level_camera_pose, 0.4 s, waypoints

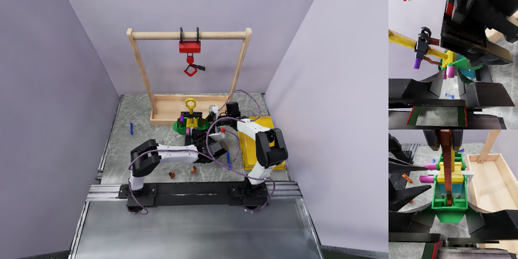R 61 807 519, -96 27 5, 5 0 100, 70. L 15 771 460, -17 15 97, 60 80 -2, 37. Camera 968, 0 85 53, 100 0 0
R515702380404527505505500600070 L504693365483515597560580498037

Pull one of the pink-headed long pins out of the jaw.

R515702380404527505505500600029 L504693365483515597560580498036
